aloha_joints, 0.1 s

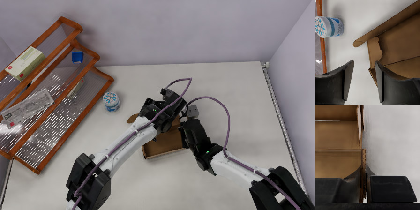R joints 30 102 49 11 13 11, 383 -122 34, 74 16 -65, 22 -98 0, 8. L joints -43 132 118 -56 -35 -11, 420 37 97, 58 22 -78, -29 -84 -46, 49. Camera 58 13 918, 46 -3 -89, -4 -100 1
[-0.750, 2.310, 2.060, -0.982, -0.604, -0.184, 0.56, 0.520, 1.778, 0.850, 0.187, 0.227, 0.196, 0.09]

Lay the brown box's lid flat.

[-0.686, 2.442, 2.333, -1.137, -0.391, -0.127, 0.55, 0.520, 1.778, 0.850, 0.187, 0.227, 0.196, 0.04]
